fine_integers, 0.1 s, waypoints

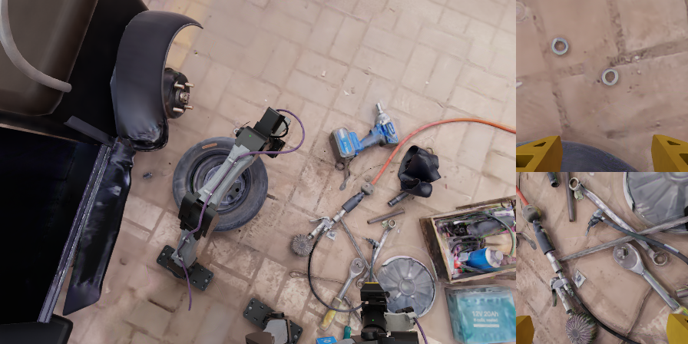R 231 -363 246, 58 1 -81, -65 -60 -47, 71. L 510 128 148, 36 -6 -93, -11 -99 2, 46. Camera 197 -24 1295, 17 12 -98, 50 -86 -1
23133,-36292,24581,-24615,12267,-7848,7149,50957,12772,14837,30432,-1627,5667,4642

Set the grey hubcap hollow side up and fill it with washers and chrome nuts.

23145,-37691,24033,-23601,12936,-7997,6344,52598,11818,12680,30505,-1053,6085,3970
